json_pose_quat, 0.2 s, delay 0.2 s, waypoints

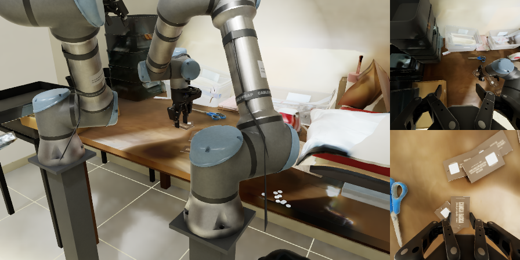R 470 127 11, 3 -1 -100, -99 11 -3, 52. L 378 360 419, 47 -2 -88, -3 -100 0, 88. Camera -543 -601 520, 77 50 -40, 54 -84 0
{"right": {"position": [0.470, 0.127, 0.011], "rotation": [0.008, -0.666, 0.746, -0.013], "gripper": 0.052}, "left": {"position": [0.378, 0.360, 0.419], "rotation": [0.005, 0.971, -0.012, 0.240], "gripper": 0.088}}

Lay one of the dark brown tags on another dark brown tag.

{"right": {"position": [0.470, 0.127, 0.021], "rotation": [0.008, -0.664, 0.747, -0.012], "gripper": 0.040}}
